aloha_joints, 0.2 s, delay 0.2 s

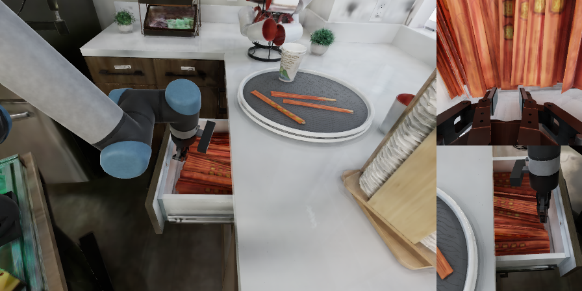R joints -210 -65 124 -145 -70 21, 511 -46 -100, 12 33 -94, -77 -56 -29, 31. Camera 277 -500 407, 47 56 -69, 78 -62 3
[-3.670, -1.134, 2.168, -2.535, -1.222, 0.371, 0.36]

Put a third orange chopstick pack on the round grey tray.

[-3.663, -1.116, 2.169, -2.552, -1.219, 0.378, 0.36]
